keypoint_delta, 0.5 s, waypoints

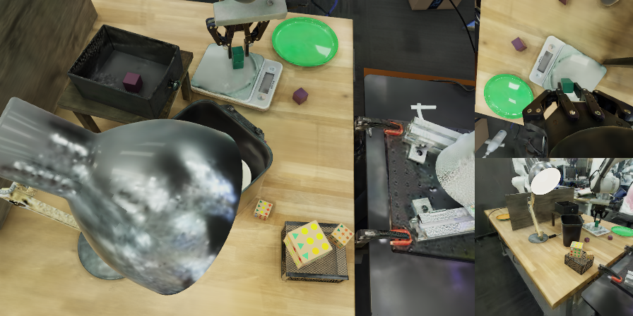R 12 615 588, 3 99 -10, -99 1 -17, 35. Camera 691, 1 90 45, 100 -2 0

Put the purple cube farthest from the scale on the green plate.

R514478490518497456462493475
